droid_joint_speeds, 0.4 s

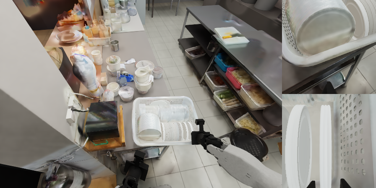R joints 23 -48 19 114 -68 -28 -43, 394 -318 126, 56 -8 -83, -13 -99 1, 23. L joints -24 36 -41 -126 21 26 -23, 306 25 204, 72 -41 -56, -50 -87 0, 0. Torso joints -42. Base. Head -8 53. Camera 166 49 896, 61 -9 -79, -15 -99 0

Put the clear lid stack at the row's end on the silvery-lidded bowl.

[-0.02, 0.09, -0.02, -0.08, 0.09, -0.03, 0.07, 0.74, 0.00, 0.00, 0.00, 0.00, 0.00, 0.00, 0.00, 1.00, 0.000, 0.000, 0.000, 0.000, 0.00, 0.00]
